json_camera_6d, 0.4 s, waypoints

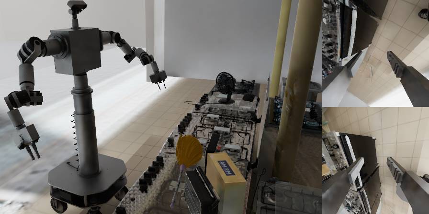R -613 243 1389, 40 91 10, -78 28 55, 42. L 15 -174 2584, 33 88 35, -94 34 5, 43. Base. Head 0 39. Camera 870, 0 -94 -34
{"right": {"position": [-0.613, 0.243, 1.389], "rotation": [-0.475, 0.300, -0.828, -0.784, 0.285, 0.552], "gripper": 0.042}, "left": {"position": [0.015, -0.174, 2.584], "rotation": [0.070, 0.348, -0.935, -0.940, 0.335, 0.055], "gripper": 0.043}, "base": [0.000, 0.000, 0.000], "head": [0.000, 0.685]}

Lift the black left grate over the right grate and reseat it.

{"right": {"position": [-0.613, 0.243, 1.389], "rotation": [-0.476, 0.301, -0.826, -0.783, 0.284, 0.554], "gripper": 0.041}, "left": {"position": [0.015, -0.174, 2.584], "rotation": [0.070, 0.348, -0.935, -0.941, 0.333, 0.054], "gripper": 0.043}, "base": [0.019, 0.006, -0.023], "head": [0.000, 0.685]}
